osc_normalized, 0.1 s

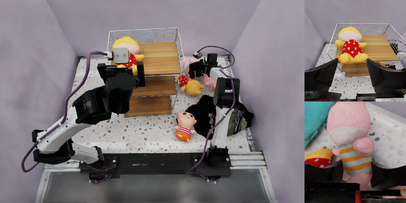R 585 -271 25, 60 50 -62, 54 -83 -15, 64. L 247 102 489, 99 1 -13, 1 -100 3, 89. Camera -150 6 980, 47 0 -88, -1 -100 -1

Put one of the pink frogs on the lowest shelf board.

[-0.001, -0.001, -0.003, 0.000, 0.000, 0.000, 0.48, 0.000, 0.000, 0.000, 0.000, 0.000, 0.000, -1.00]
